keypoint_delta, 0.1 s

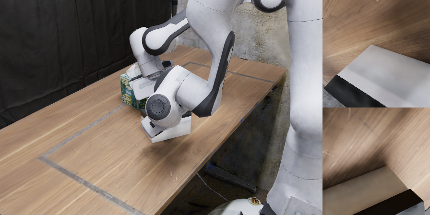R 12 609 1124, 37 83 -41, 93 -33 17, 67. L 43 601 980, 18 60 78, -79 56 -25, 0. Camera 701, 0 50 87, 100 0 0

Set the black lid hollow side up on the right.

R501506496496501500504498501 L499502504499500500499500500
